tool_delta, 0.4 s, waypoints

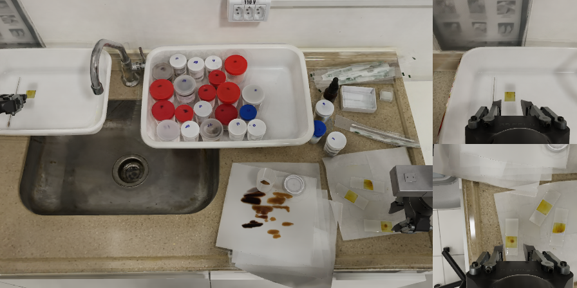R 361 790 205, 0 100 0, 4 0 100, 33. L -464 779 496, 0 73 68, 100 0 1, 34. Camera 836, 0 90 43, 100 0 0

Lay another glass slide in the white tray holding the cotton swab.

R497498524500500504501 L507519434492498510500
